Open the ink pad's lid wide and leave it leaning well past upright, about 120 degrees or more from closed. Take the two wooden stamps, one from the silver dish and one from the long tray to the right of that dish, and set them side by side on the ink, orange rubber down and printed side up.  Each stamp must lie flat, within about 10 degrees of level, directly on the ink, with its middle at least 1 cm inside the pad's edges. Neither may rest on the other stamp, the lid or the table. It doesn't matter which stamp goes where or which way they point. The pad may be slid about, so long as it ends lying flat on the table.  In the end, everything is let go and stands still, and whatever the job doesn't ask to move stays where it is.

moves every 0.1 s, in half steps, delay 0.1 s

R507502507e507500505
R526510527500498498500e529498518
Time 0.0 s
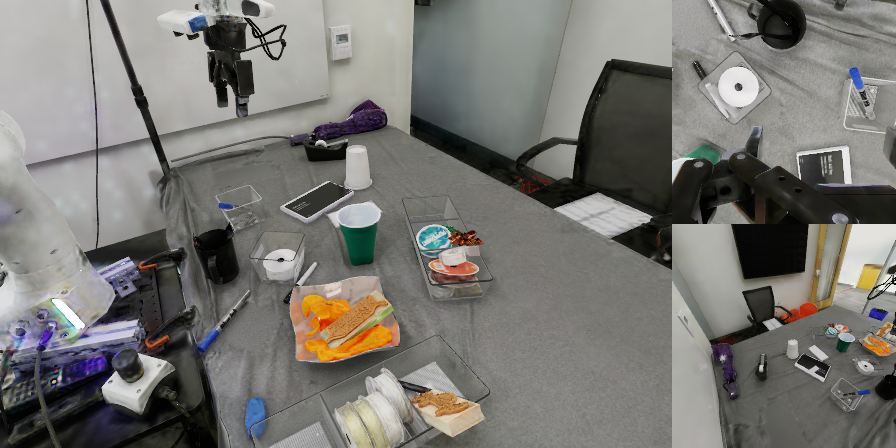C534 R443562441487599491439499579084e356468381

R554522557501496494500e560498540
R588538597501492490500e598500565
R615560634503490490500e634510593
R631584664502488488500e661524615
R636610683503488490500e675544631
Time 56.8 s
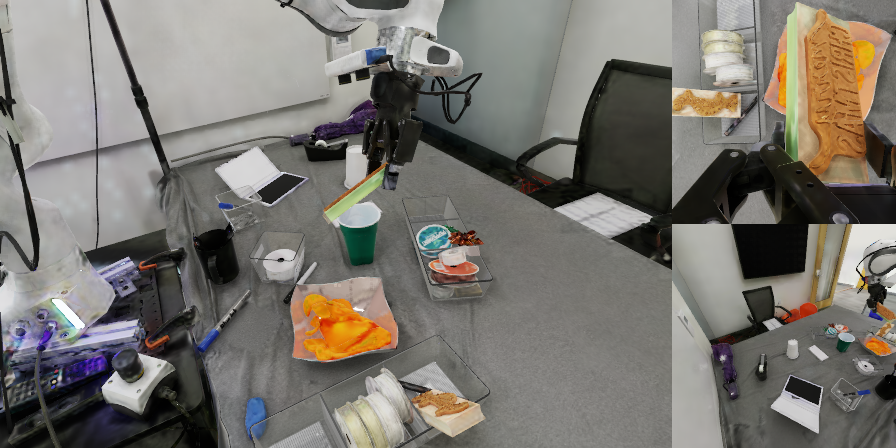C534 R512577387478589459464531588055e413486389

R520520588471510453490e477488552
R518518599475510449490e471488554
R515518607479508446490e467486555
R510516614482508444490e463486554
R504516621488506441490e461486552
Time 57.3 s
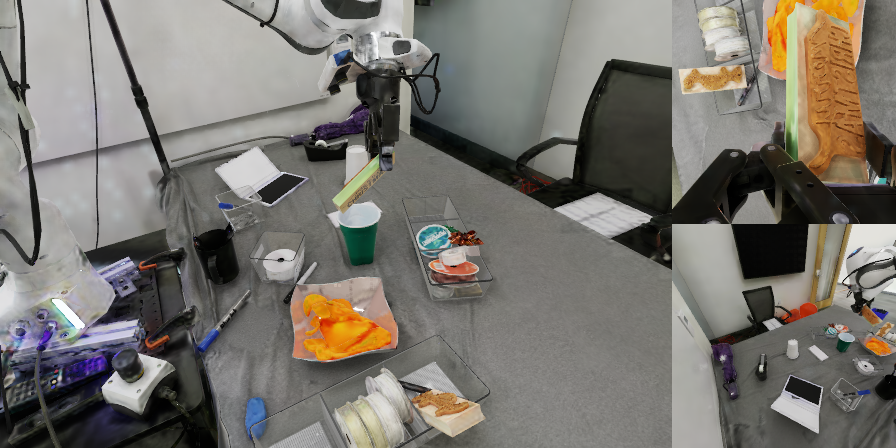C534 R514580406498584447482552583055e409485399

R497516628492504439490e456486550
R490516635498502438490e454486549
R481516640504500439490e452486545
R471518643510498440490e449486541
R463518642516496443490e447486538
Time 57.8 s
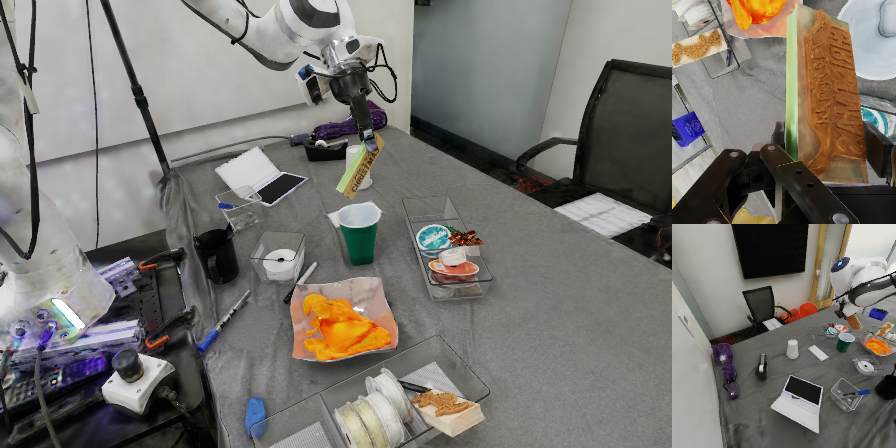C534 R512583433525578443506557582055e402483410

R455518641521494447490e446486534
R447518641525494450490e447486529
R438518638528492454490e449486525
R431518633531492459490e450488521
R428518625531490463490e452488517
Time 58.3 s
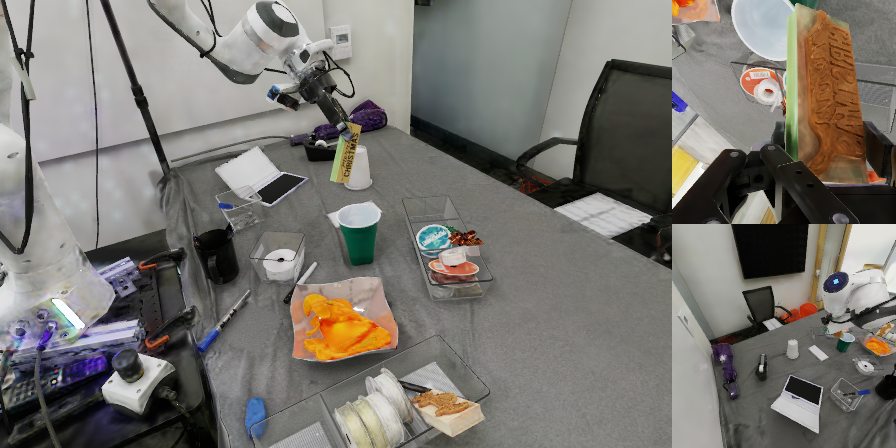C534 R502586460550573454522541588055e393481417

R425518617534490469490e454488514
R424520607533490473490e457490510
R424520597533490479490e461490507
R427518587530490482490e464490505
R432516576528490486490e468492502
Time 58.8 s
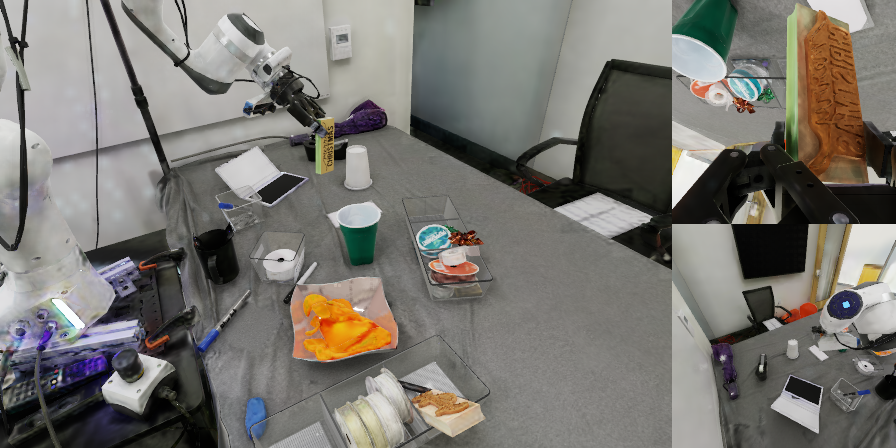C534 R487590481564570469525519595055e385480420

R438514565525490489490e472492502
R447514554521490491490e478494499
R459510542517490494490e484496498
R472508530512492496490e490496497
R485506520508492497490e496498499
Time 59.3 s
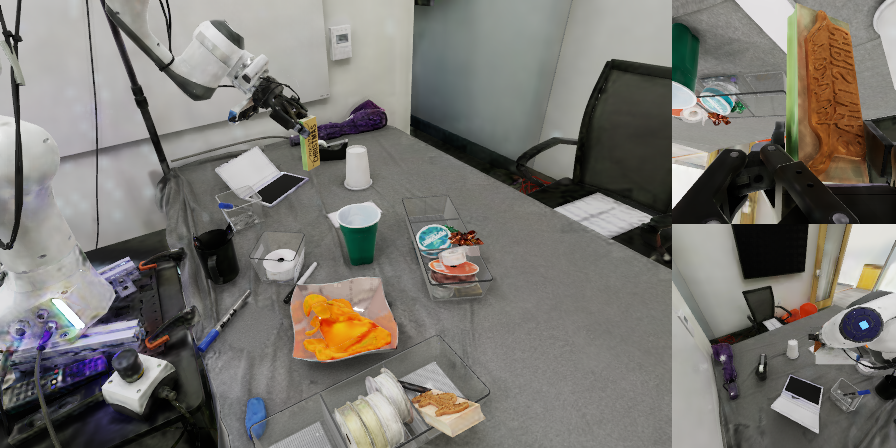C534 R477592490569570480523506597055e380479421

R494504515506494497490
R498502512504494497490
R498502512502492498490
R496502515502492498490
R496504515502492500490
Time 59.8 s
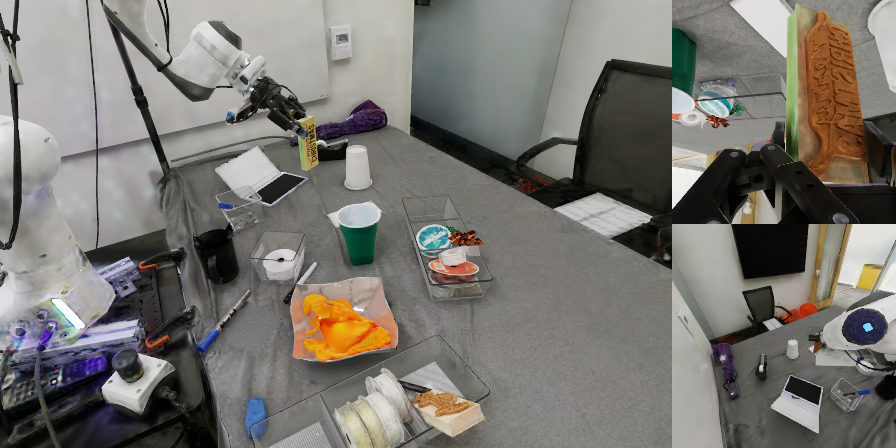C534 R476592491569570481523503597055e379478421

R495504511502494500490
R497502506
R499502504
hold
hold
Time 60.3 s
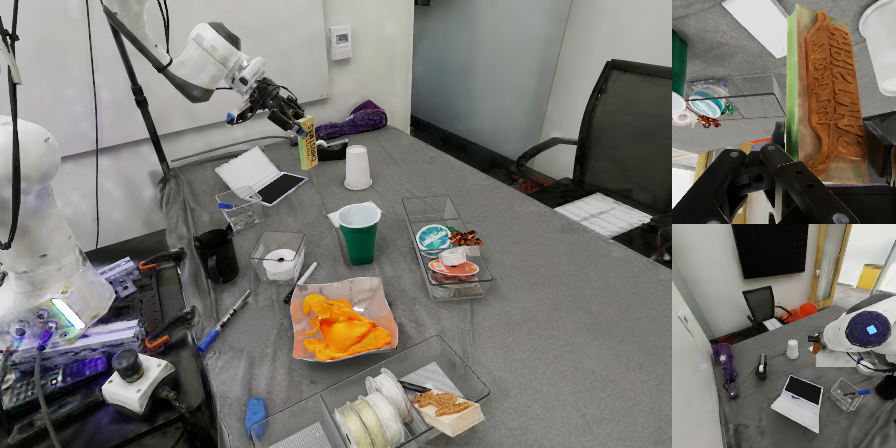C534 R476592493570570484520502598055e379479421

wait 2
R500528500
R500558500
R502586500
R504606501
R510608503
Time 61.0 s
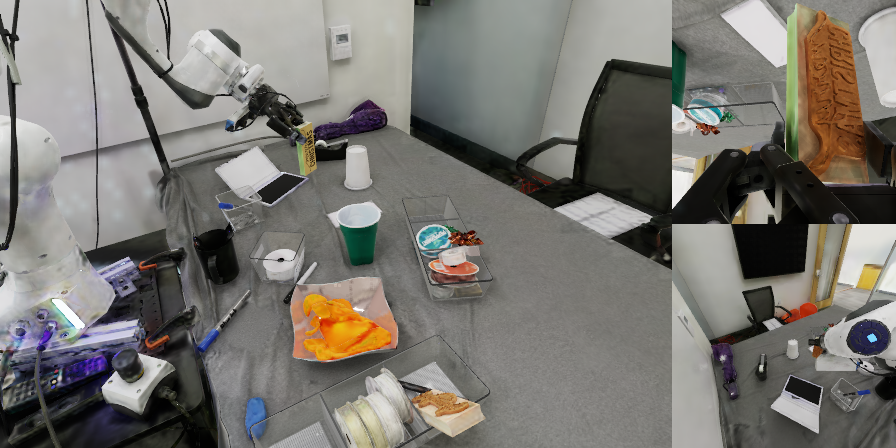C534 R474598492570570485520502598055e380480423

R515602504
R519594507
R524580511
R526570513
R526556513
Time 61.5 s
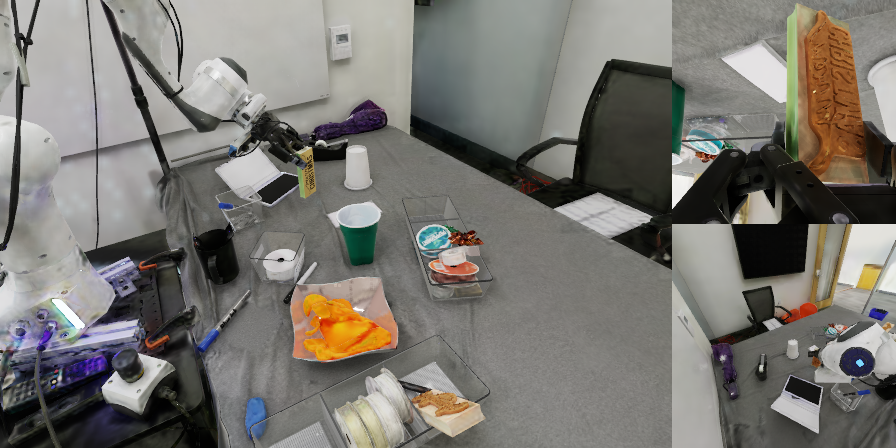C534 R473614491569570484520502598055e382486431

R524544513
R524536511
R522532511
R521524509
R521520507
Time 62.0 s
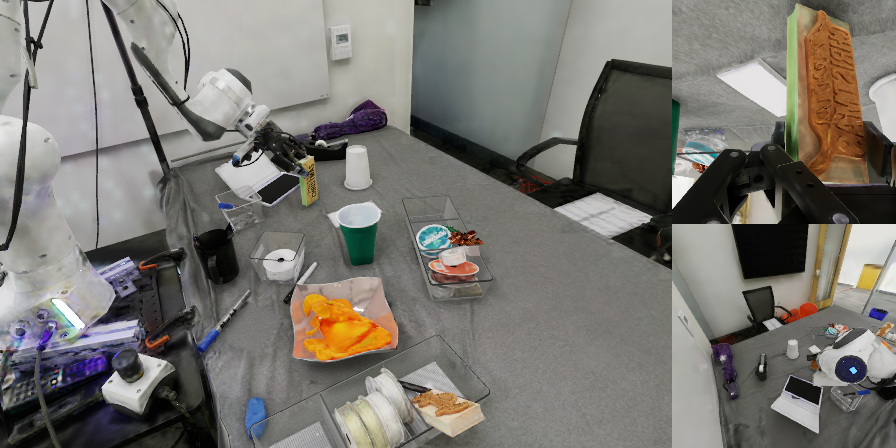C534 R473621492569570484520502598055e383490435

R521514507
R521512507
R521512507500500498529
R521512507500500498529
R517512506500500498529
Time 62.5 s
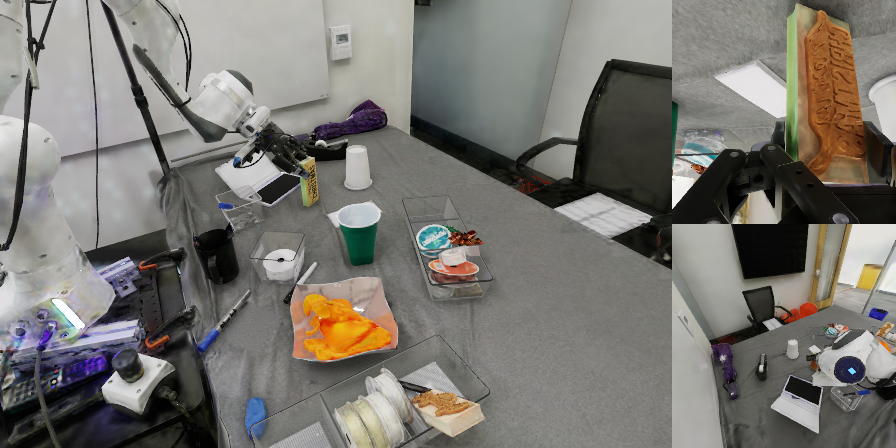C534 R474621492570570484520502598058e384491436

R513510504500500500523
R505508503500500500514
R500504502500500500506
hold
R496498499
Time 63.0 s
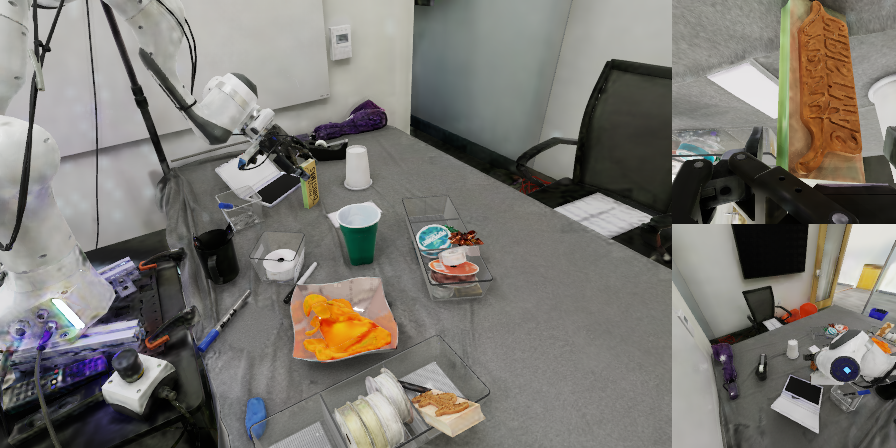C534 R476623493570570484520502598084e385492438

R496498499
R496498499
R496498499
R496498499
R496498499
R490490501500508500500
R484482504500518498500
R477474507499526496500
R473466510497532494500
R471462508495534495500
R471462506495536495500
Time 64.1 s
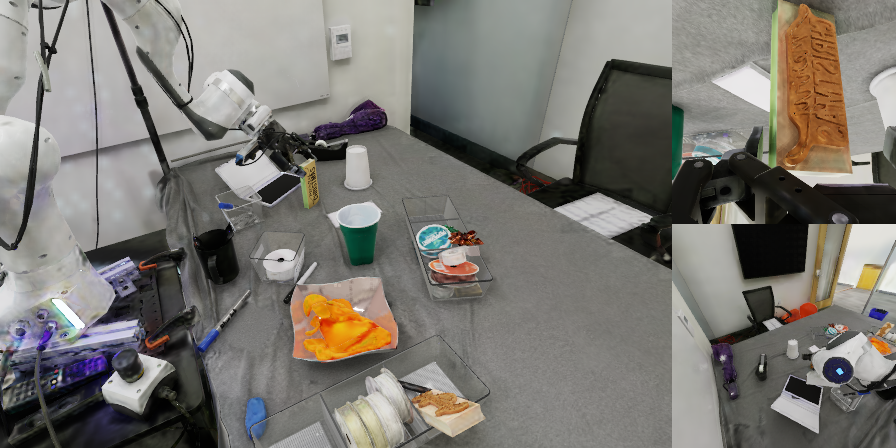C534 R474621495569569478530500595084e384493439

R472464504495536495500
R472466504495536495500
R476470501498534502500
R478474501501532508500
R489484495507524521500
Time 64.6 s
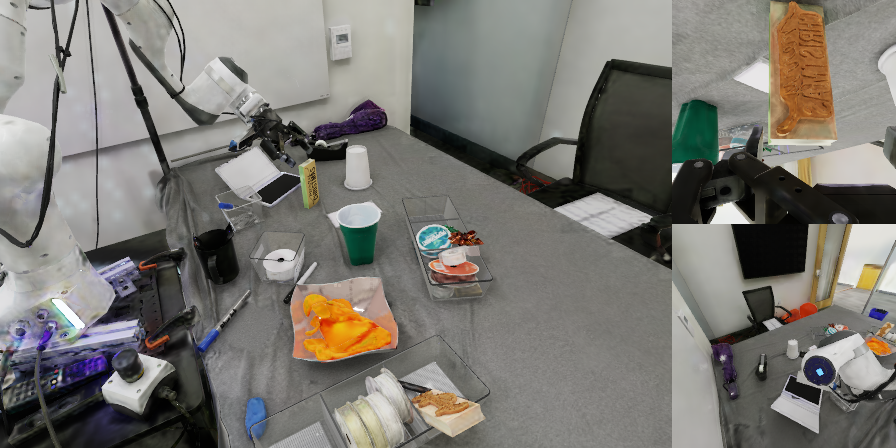C534 R469614497565568466548498588084e381493439

R497488490513516535500
R504490483518508544500
R508486483525502551500
R506484483529500553500
R498484482531498552500
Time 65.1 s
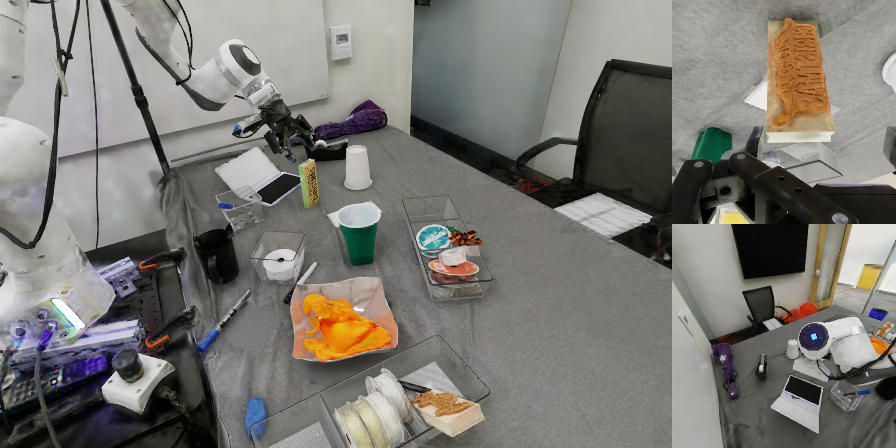C534 R471613497548582469557498582084e386491435

R492486483531496552500
R486486484531496552500
R484488486531494552500
R486488488531494550500
R490488489533494550500
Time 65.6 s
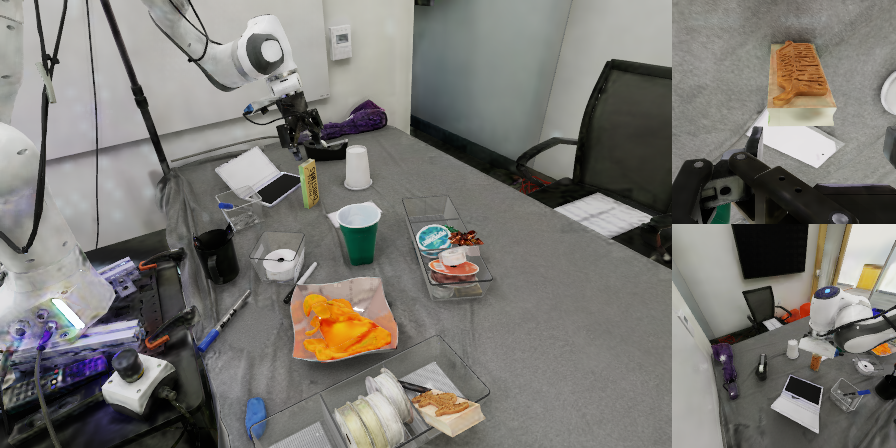C534 R474611494520597486558500582084e394487425

R493488491533494550500
R499486492533494550500
R501484492533494550500
R501486496531494552500
R504488499532494554500
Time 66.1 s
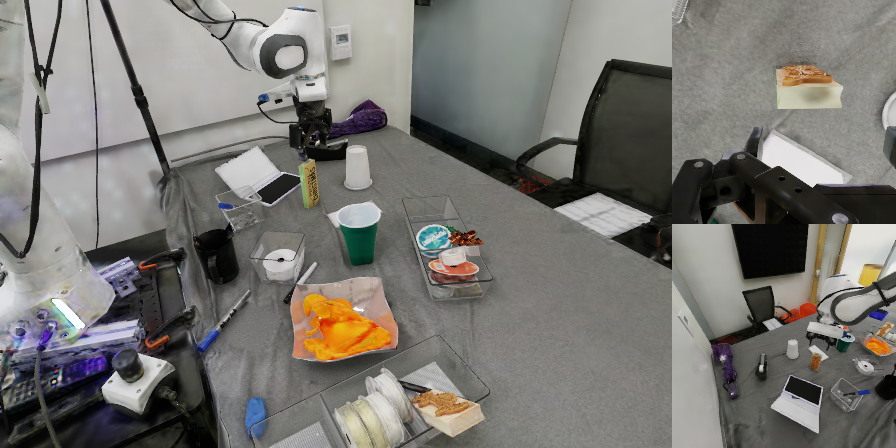C534 R476609490492599507558499582084e402487417

R506492503534494554500
R509494507536494554500
R511494509538494553500
R512492511538494553500
R514488512540494553500
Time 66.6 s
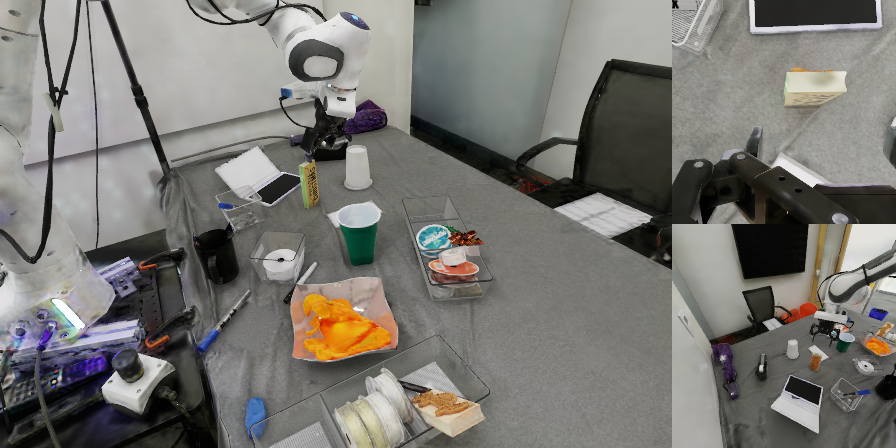C534 R479607486467592522558501581084e412491412

R514486514539494551500
R511486519532494540500
R509486521529494536500
R505482522529494532500
R505478522529494534500
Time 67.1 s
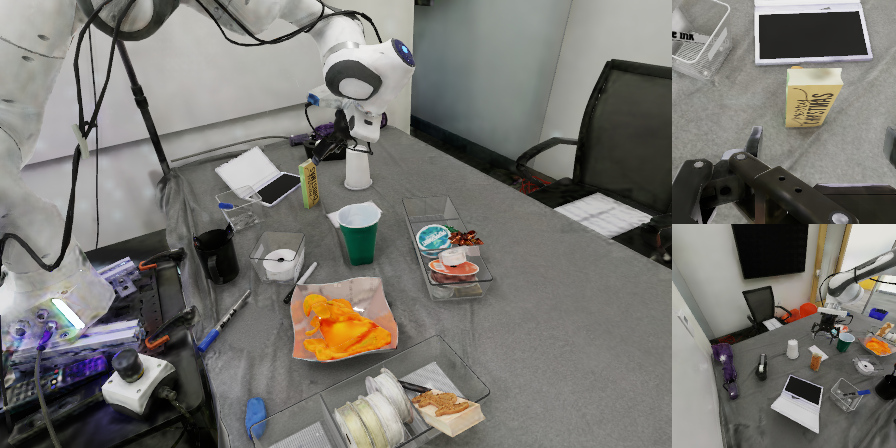C534 R483607484444575537557503582084e425504407

R504480518526496529500
R508480513526496529500
R508478511526496529500
R504478514523496523500
R502480516521496517500
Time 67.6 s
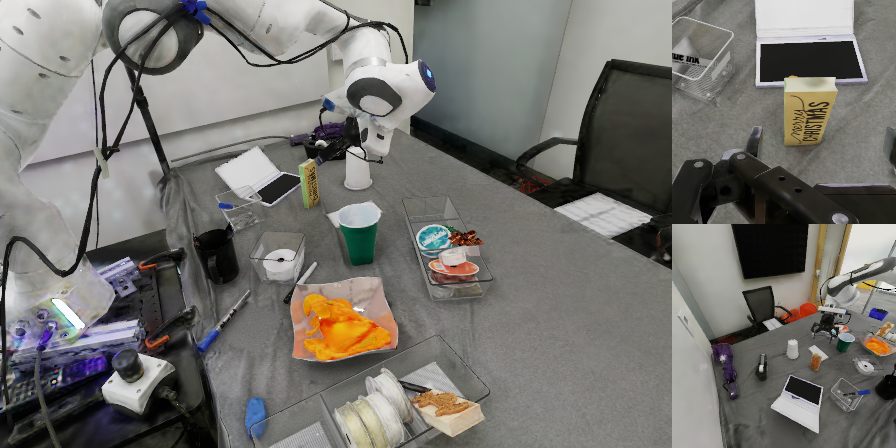C534 R484607483434562543557503582084e431513405

R498480516516496512500
R494478517513496508500
R492476517511496507500
R490476515511496507500
R493482511509498507500
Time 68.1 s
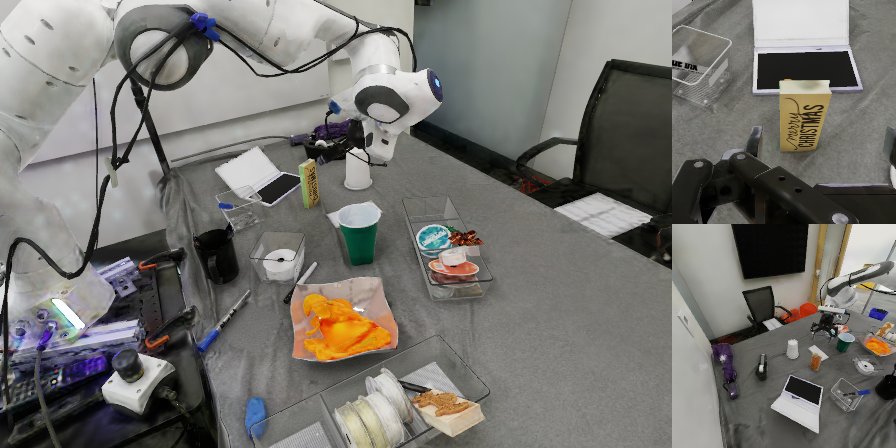C534 R485606485432557545556502583084e434517405

R497490505506498503500
hold
hold
hold
hold
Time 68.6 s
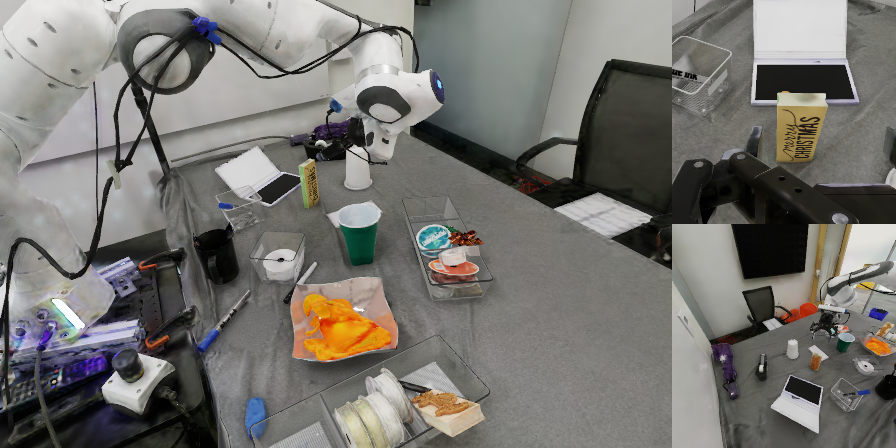C534 R484604485430554546555500583084e434518405

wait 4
R485522506500500500494
R469544512500500500494
R452566519500498500495
R443584526
R455572524
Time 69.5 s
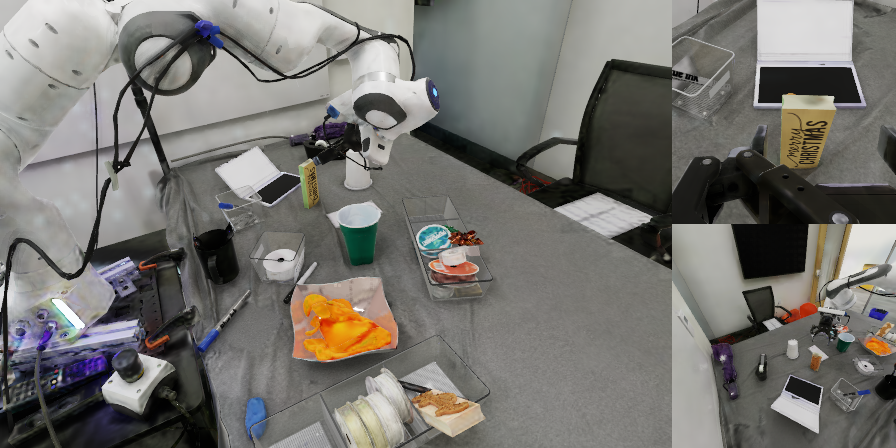C534 R481608487428553546554500584078e434519405

R463558521
R470544518
R474536518497502494500
R472534520497502494500
R470534520497502494500
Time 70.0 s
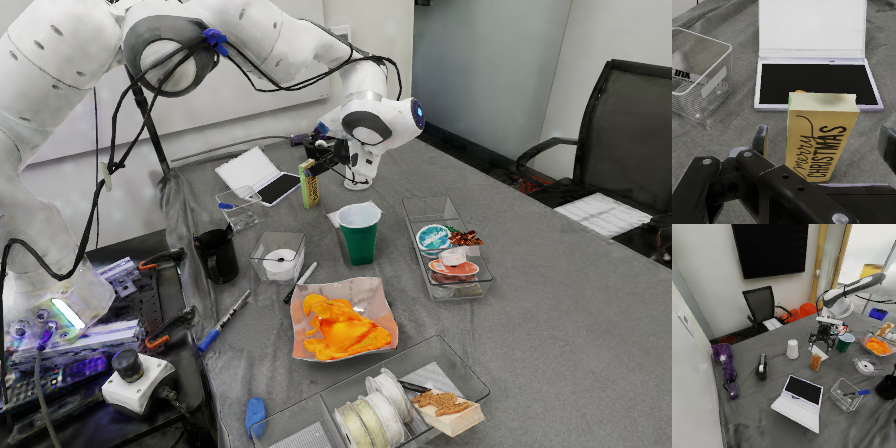C534 R474617490427552545553501585078e434520407

R470532520497502494500
R478526515497502494500
R487520508497502494500
R495514505497502492500
R498510502499504492500
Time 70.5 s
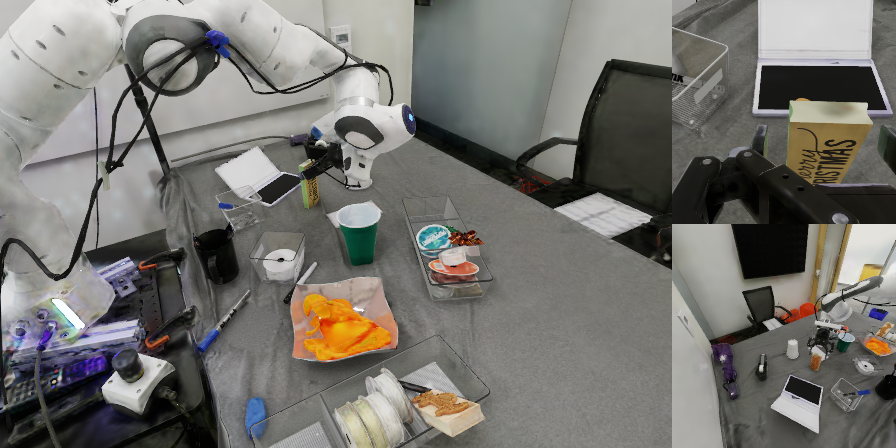C534 R470620493427552545553501585078e433520408

R498510502499504492460
R496508501497502494460
R494506499497502496460
R496500499497500496460
R498498498497500496460
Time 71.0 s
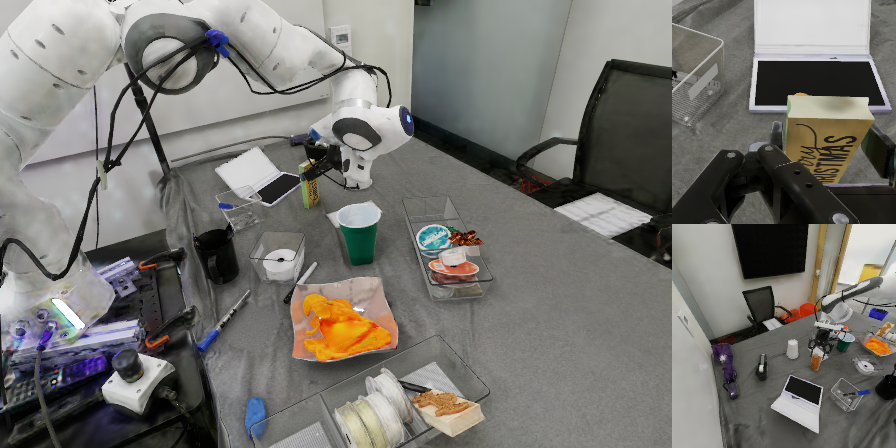C534 R470622493429553546554501584055e433519408

R500496498498500498460
R499498496500500500460
R501500496500500500460
hold
hold
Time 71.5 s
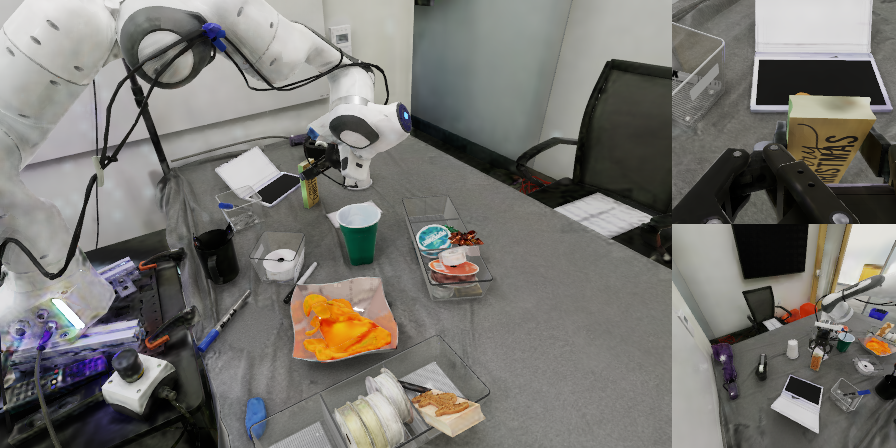C534 R469621493429555545554500584052e432517408

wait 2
R501474504
R500450502
R500416502
R496388499
R491370495
